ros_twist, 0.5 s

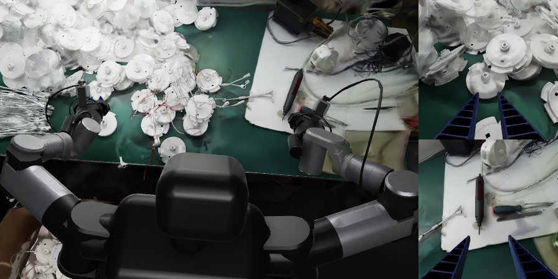R 467 -348 173, 71 -12 -69, -33 -93 -17, 60. L 528 423 83, 82 15 -56, 19 -98 0, 31. Camera -39 -38 1320, 33 1 -94, 7 -100 1

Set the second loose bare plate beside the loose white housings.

right_twist: {linear: {x: 0.000, y: 0.000, z: 0.000}, angular: {x: 0.00, y: 0.00, z: 0.00}}
right_gripper: {position: 0.060}
left_twist: {linear: {x: 0.016, y: 0.014, z: -0.009}, angular: {x: 0.00, y: 0.01, z: 0.03}}
left_gripper: {position: 0.031}
